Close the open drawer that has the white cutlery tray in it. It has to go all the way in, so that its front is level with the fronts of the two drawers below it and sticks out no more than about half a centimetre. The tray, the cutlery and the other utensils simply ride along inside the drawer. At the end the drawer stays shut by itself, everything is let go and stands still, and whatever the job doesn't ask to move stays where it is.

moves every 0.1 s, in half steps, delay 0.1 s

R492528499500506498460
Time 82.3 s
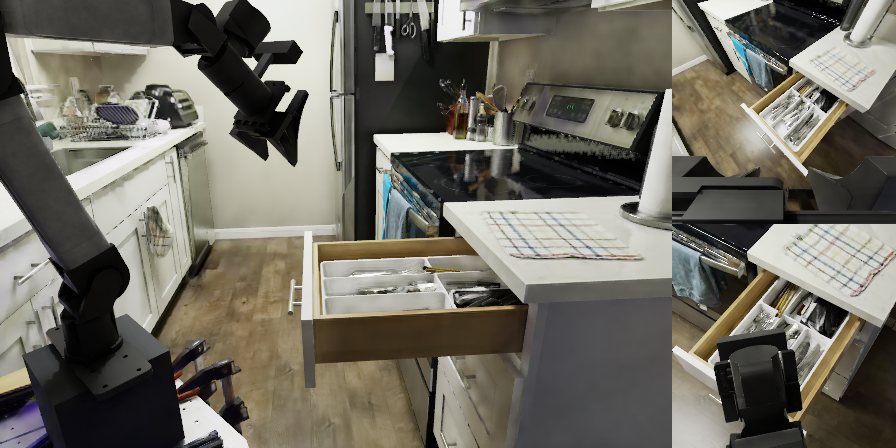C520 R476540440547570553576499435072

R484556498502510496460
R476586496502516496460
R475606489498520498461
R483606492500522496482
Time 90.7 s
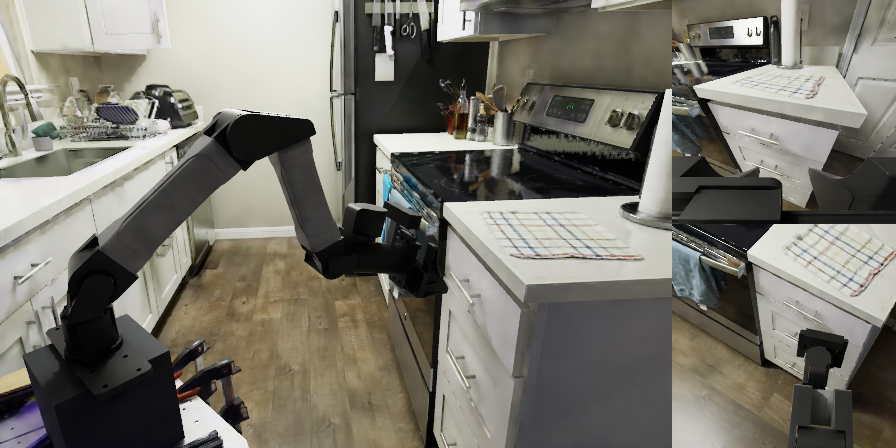C520 R549603446589526537539498408074

R489524489495504508500
R495518493497502506500
R494514495
R494512497
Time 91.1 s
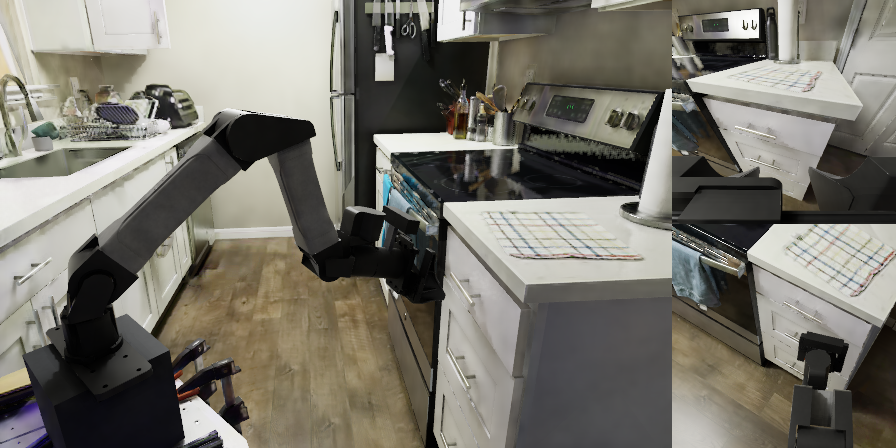C520 R548605444589528535537497407074

R496510500
R498508500
R500504500
hold
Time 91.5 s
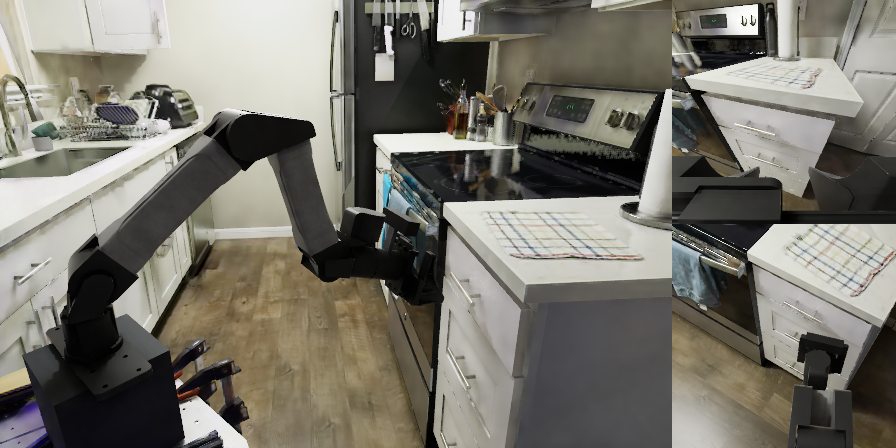C520 R547606444589530535537497407074

hold
hold
hold
hold
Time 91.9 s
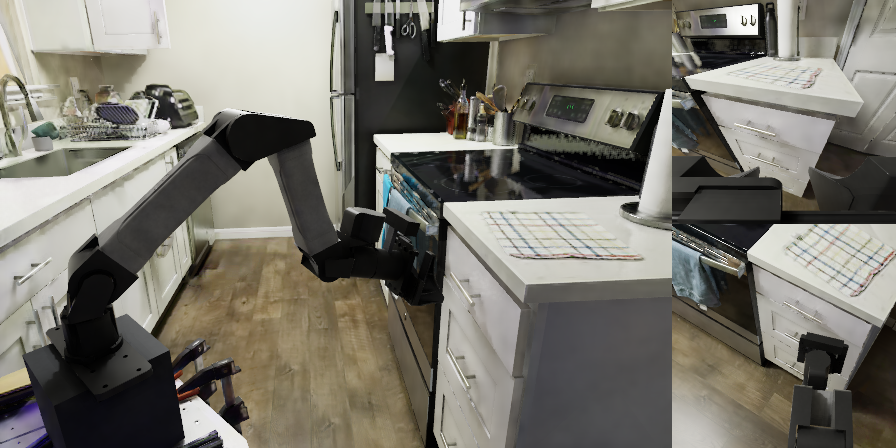C520 R547606444589530535537498407074

hold
hold
hold
hold
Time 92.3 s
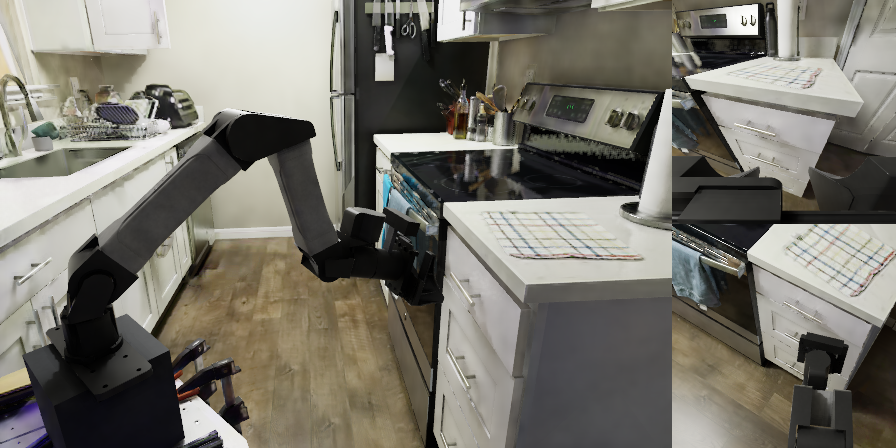C520 R547606444589530535537498407074

hold
hold
hold
hold
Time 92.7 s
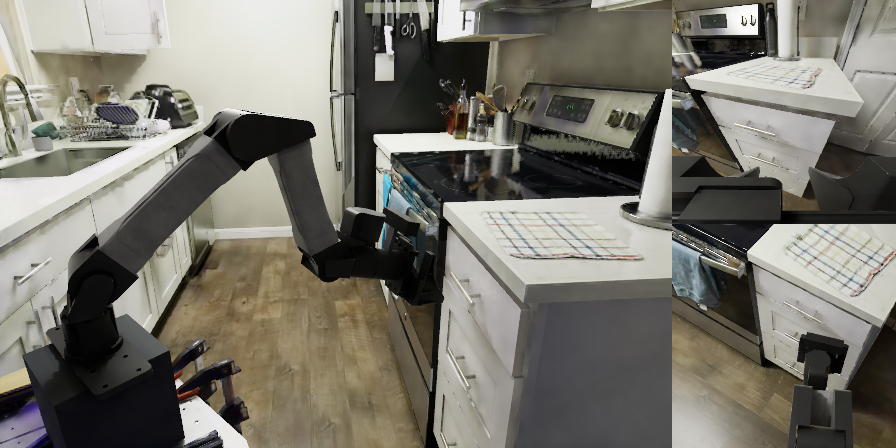C520 R547606444589530535537498407074

done
